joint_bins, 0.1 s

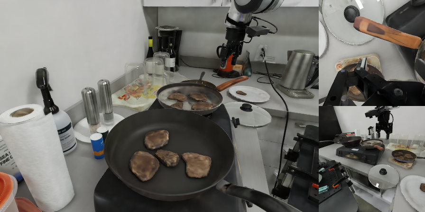R joints -7 6 -10 -124 2 132 -11, 532 -155 251, 1 2 -100, 13 99 2, 87. Camera 257 649 481, 56 -68 -48, -77 -64 1

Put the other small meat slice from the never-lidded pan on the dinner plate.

133 124 134 123 127 129 136 254
